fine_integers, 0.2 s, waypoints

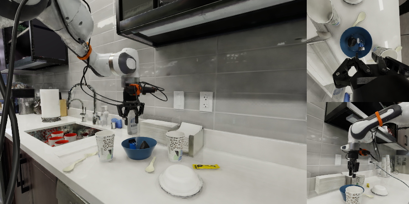R 649 208 169, 0 0 -100, -98 21 0, 54. Camera 186 -356 342, 74 67 -10, 67 -74 0
64932,20769,16947,-19688,24467,-51,5449

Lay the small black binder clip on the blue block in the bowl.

65034,20858,17006,-19673,24477,-20,5395
